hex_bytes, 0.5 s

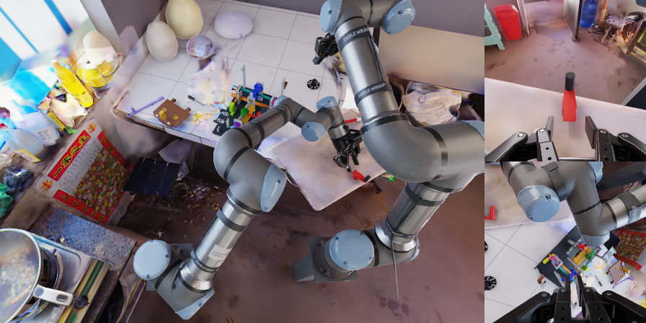R 256 661 753, -41 91 -3, -84 -39 -37, 12. L 452 1006 500, 47 71 -53, -75 1 -66, 47. Camera 1068, -2 89 47, 100 2 0

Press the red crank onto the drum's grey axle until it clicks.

800800800800800800DB180A80F9258427CE7FD796
